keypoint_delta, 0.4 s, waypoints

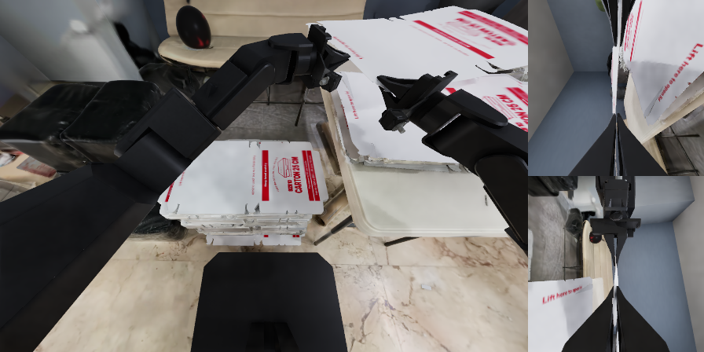R 245 199 343, -52 -2 85, 8 -100 3, 2. L 186 197 431, 95 9 30, -8 100 -4, 1. Base. Camera 409, 1 87 50, 100 -1 0

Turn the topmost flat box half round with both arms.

R521503507424496422423505423 L478503389445497592444506593 B500500500
